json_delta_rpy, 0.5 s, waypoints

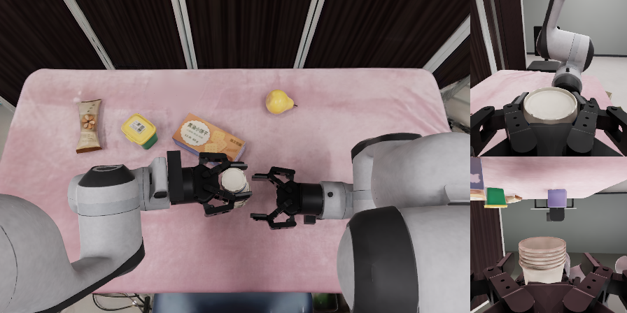R 389 -51 142, 4 100 -2, -100 4 2, 85. L 403 -24 222, 15 -97 -19, -99 -16 1, 54. Camera 212 -18 839, 37 2 -93, 2 -100 -1

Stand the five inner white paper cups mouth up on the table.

{"right": {"position": {"x": 5.8, "y": 1.3, "z": 1.2}, "rotation": {"roll": 1.6, "pitch": -1.0, "yaw": 0.0}}, "left": {"position": {"x": -5.1, "y": 6.1, "z": 1.3}, "rotation": {"roll": 1.0, "pitch": -0.4, "yaw": -0.9}}}
